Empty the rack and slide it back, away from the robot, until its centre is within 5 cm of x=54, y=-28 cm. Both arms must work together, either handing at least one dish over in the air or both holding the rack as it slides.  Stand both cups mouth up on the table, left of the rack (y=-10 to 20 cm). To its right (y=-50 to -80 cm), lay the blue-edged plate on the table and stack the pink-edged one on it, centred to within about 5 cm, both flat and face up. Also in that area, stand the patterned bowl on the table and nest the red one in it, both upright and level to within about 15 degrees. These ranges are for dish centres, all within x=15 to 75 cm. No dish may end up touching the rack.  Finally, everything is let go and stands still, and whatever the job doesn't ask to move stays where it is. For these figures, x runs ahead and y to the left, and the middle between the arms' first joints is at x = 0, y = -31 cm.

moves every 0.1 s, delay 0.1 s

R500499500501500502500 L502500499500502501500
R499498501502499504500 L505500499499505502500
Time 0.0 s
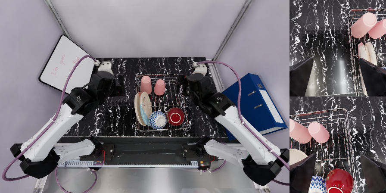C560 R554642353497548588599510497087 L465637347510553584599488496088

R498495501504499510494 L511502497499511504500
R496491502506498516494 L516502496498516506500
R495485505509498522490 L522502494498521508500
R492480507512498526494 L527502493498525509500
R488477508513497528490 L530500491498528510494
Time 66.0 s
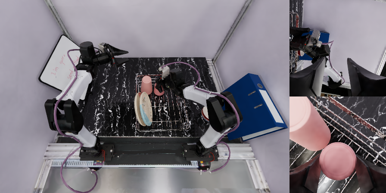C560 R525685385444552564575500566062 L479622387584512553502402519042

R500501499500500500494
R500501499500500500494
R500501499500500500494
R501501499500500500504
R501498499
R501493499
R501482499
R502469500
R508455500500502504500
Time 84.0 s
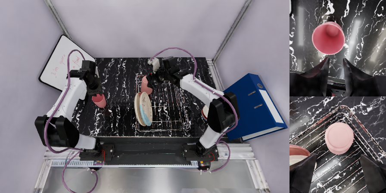C560 R510668379433559545555500583086 L430671355490592539598502520026

R478532520
R481522522
R483511524502503501500
R488504521503503501500
R492503517503503501500
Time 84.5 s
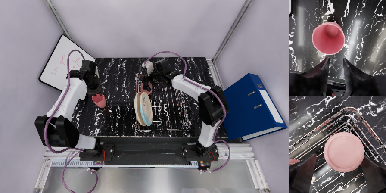C560 R503678382432561542554503584086 L430671355490592539598502520026

R496503513502503499500
R498504511502503499500
R499505510501503499500
R499505510
R500506509500502498494
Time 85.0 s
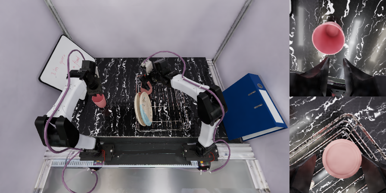C560 R501677384432559544555502584086 L430671355490592539598502520026

R500505508500502498494
R500504505500501499488
R501502502500501499488
R501500500500500500488
R501500500500500500488
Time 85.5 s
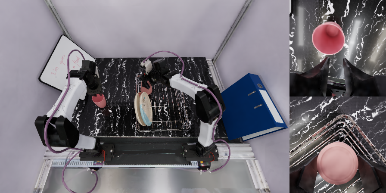C560 R501679386434560545556501583071 L430671355490592539598502520026

R500500499500500500488
R500500499500500500488
R500500499500500500494
R500500499500500500494
R500500499500500500494
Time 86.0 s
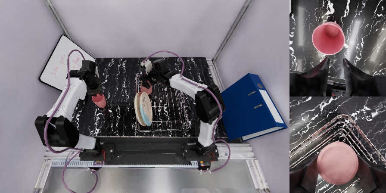C560 R501679386434560545557500582068 L430671355490592539598502520026

R500500499500500500504 L501500500
R501496499 L504497501502500497500
R500492499 L508494502503499494500
R500479499 L515488504506498488500
R500466499 L521482506509497482500
R500453500 L524478507511496479500
R500446498 L525474507512495478500
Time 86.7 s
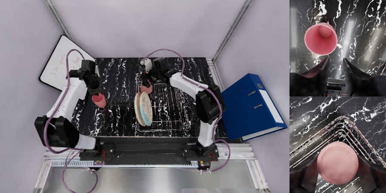C560 R501675387434560545557500582068 L434669357498591542598492520026

R502454495 L521476506510495480500
R505455493497501503500 L523475507510496479506
R506456492495502506500 L525473509511495476506
R508456493493503512500 L528468510512495474506
R507454494492504519500 L530465511513495472500
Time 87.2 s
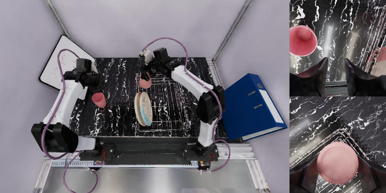C560 R500660388433558546558502582068 L442662359516584552592468523032

R509457495491505523500 L531465510512496471500
R510455497491505527500 L530467510511496471500
R508452497492505529500 L530469509510497471505
R505453496492503530500 L529470508509497471505
R504454495492502530500 L528470507508498471506
